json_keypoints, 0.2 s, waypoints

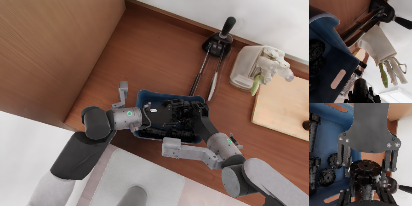R 420 -66 165, 56 49 -67, 67 20 71, 43. L 404 -34 173, 52 -79 -32, 59 6 81, 55. Camera 249 -5 770, 24 10 -97, 38 -92 0
{"right": {"points": [352.9, -124.9, 244.9, 399.3, -72.6, 142.6, 441.3, -60.1, 187.1]}, "left": {"points": [342.0, 61.4, 211.5, 426.1, -31.6, 203.2, 381.9, -35.9, 142.6]}}

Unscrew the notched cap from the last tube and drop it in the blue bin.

{"right": {"points": [331.3, -130.8, 220.2, 409.3, -69.6, 151.8, 420.6, -68.3, 168.9]}, "left": {"points": [337.8, 60.7, 211.8, 412.6, -30.6, 184.2, 387.5, -38.0, 162.0]}}
